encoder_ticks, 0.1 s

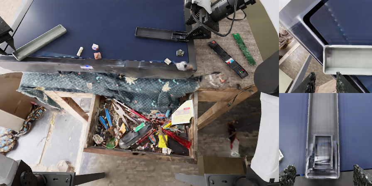R joints 4 140 143 -82 -36 -76, 498 -170 151, 12 60 -79, 99 -13 5, 68. L joints 15 115 111 -79 -5 -32, 394 430 158, 10 12 -99, 72 -69 -1, 27. Camera 53 2 552, 43 0 -90, 1 -100 0
2095,3643,3680,1120,1638,1187,68,2214,3356,3315,1151,1991,1687,27

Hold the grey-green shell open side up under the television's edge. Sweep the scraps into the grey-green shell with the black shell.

2098,3652,3688,1119,1638,1190,68,2218,3358,3290,1180,1992,1692,26
